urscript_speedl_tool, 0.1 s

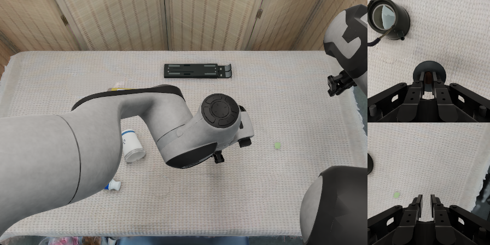R 447 626 371, 0 100 0, 97 0 23, 14. L 90 724 232, 8 99 11, 22 9 -97, 11. Camera 856, 0 92 39, 100 0 0

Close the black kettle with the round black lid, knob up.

speedl(in_tool([0.000, 0.000, 0.000, 0.00, 0.00, 0.00]), a=5) # right
rq_move(212) # right
speedl(in_tool([0.077, -0.114, -0.015, 0.06, 0.06, 0.69]), a=5) # left
rq_move(254) # left
